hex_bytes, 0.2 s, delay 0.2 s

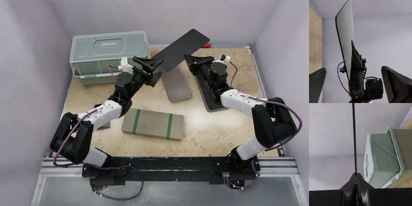R 133 695 617, -35 2 94, 1 100 -2, 2. L 1 680 544, 57 -1 82, 3 -100 -3, 92. Camera 966, -2 88 48, 100 3 0

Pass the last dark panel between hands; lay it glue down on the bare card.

7A69BC8C86C3610666FFF8B55EC66A964884A5E009
